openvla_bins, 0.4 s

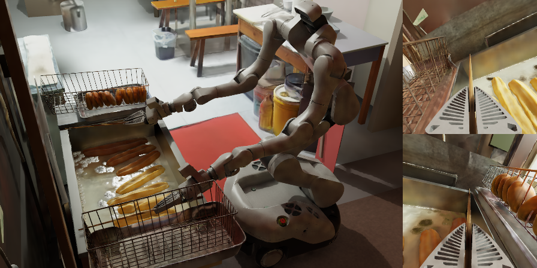R -383 -58 2132, -94 31 11, -17 -76 63, 12. L -171 293 1621, -84 51 -19, -31 -15 94, 12. Base. Camera 1173, 0 -83 -56

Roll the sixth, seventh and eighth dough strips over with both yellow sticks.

148 98 102 154 109 97 0 136 73 145 119 162 127 0 128 128 128
